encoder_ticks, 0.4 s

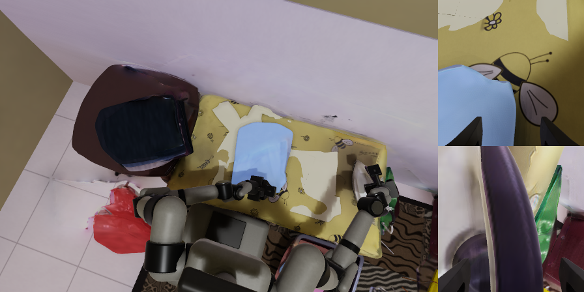R joints 5 37 20 -96 -38 36 -51, 475 -542 108, 47 -29 -83, 43 -75 50, 58. L joints -4 36 -59 -116 -10 25 -23, 306 -108 77, 21 -76 -62, -98 -14 -15, 38. Camera 119 58 1181, 27 9 -96, 33 -94 0
2105,2464,2273,951,1613,2462,1465,58,2002,2458,1382,729,1932,2328,1788,38

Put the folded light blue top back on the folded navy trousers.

2105,2464,2273,951,1613,2462,1464,58,2020,2420,1405,820,1910,2265,1781,39
